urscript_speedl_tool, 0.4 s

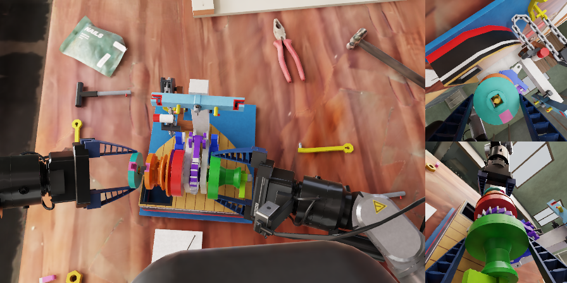R 9 639 181, -95 16 28, 6 -76 65, 90. L -159 638 192, 89 40 22, 6 -58 81, 70. Camera 775, 0 93 37, 100 0 0

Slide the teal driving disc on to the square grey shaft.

speedl(in_tool([0.000, 0.000, 0.000, 0.00, 0.00, 0.00]), a=5) # right
rq_move(67) # right
speedl(in_tool([-0.004, 0.000, 0.009, 0.00, 0.00, 0.00]), a=5) # left
rq_move(117) # left
